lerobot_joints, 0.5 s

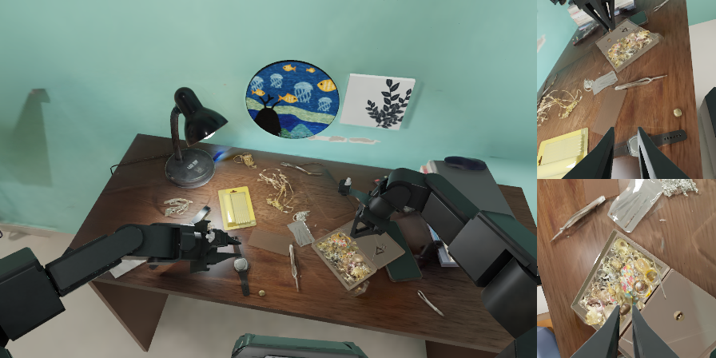R joints -61 28 72 -47 -77 54 70, 515 -172 76, -14 39 -91, 91 -32 -28, 11. L joints 42 -46 -64 94 26 -34 -6, 422 104 116, 29 -81 -51, -93 -11 -36, 21. Camera 35 25 811, 65 2 -76, 7 -100 3
{"right_j1.pos": -61.1, "right_j2.pos": 28.2, "right_j3.pos": 71.6, "right_j4.pos": -47.0, "right_j5.pos": -76.9, "right_j6.pos": 54.2, "right_j7.pos": 69.7, "right_grip.pos": 11, "left_j1.pos": 41.9, "left_j2.pos": -46.5, "left_j3.pos": -63.7, "left_j4.pos": 93.8, "left_j5.pos": 25.6, "left_j6.pos": -33.5, "left_j7.pos": -6.1, "left_grip.pos": 21}

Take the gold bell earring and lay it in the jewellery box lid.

{"right_j1.pos": -63.5, "right_j2.pos": 27.4, "right_j3.pos": 75.8, "right_j4.pos": -45.6, "right_j5.pos": -56.4, "right_j6.pos": 50.5, "right_j7.pos": 65.2, "right_grip.pos": 6, "left_j1.pos": 39.1, "left_j2.pos": -53.7, "left_j3.pos": -60.0, "left_j4.pos": 94.1, "left_j5.pos": 39.9, "left_j6.pos": -36.8, "left_j7.pos": -11.8, "left_grip.pos": 22}
